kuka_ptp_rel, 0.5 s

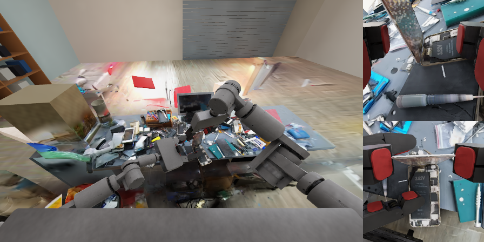R joints 165 -106 40 57 36 -97 -146, 690 -106 147, 37 13 -92, 33 -94 0, 52. L joints -99 -90 144 -84 -7 22 24, 665 -90 64, 55 -74 -38, -82 -39 -42, 106. Torso joints 532. Base. Camera 131 1 756, 75 0 -66, 0 -100 0

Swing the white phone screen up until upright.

R: PTP_REL {A1 0.53, A2 -8.25, A3 13.75, A4 -8.95, A5 -13.45, A6 -1.85, A7 -7.88}
R: GRIP(41.8)
